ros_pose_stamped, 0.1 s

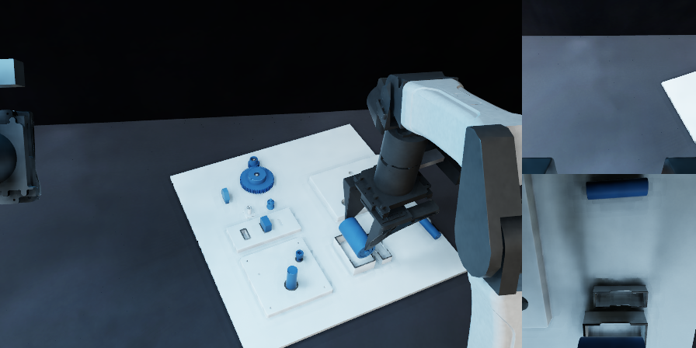R 363 -204 69, 0 0 -100, -95 -30 0, 55. L 340 244 227, 74 -3 -67, -3 -100 0, 23. Camera -119 3 709, 69 -8 -72, -10 -99 1
right_pose: {position: {x: 0.3631, y: -0.2036, z: 0.0686}, orientation: {x: 0.805, y: -0.593, z: 0.000, w: 0.001}}
right_gripper: {position: 0.0551}
left_pose: {position: {x: 0.3404, y: 0.2440, z: 0.2271}, orientation: {x: 0.914, y: -0.013, z: 0.404, w: 0.008}}
left_gripper: {position: 0.0231}

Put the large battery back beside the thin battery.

right_pose: {position: {x: 0.3668, y: -0.2343, z: 0.0985}, orientation: {x: 0.810, y: -0.586, z: 0.005, w: 0.001}}
right_gripper: {position: 0.0147}
left_pose: {position: {x: 0.3405, y: 0.2440, z: 0.2272}, orientation: {x: 0.914, y: -0.013, z: 0.404, w: 0.008}}
left_gripper: {position: 0.0230}
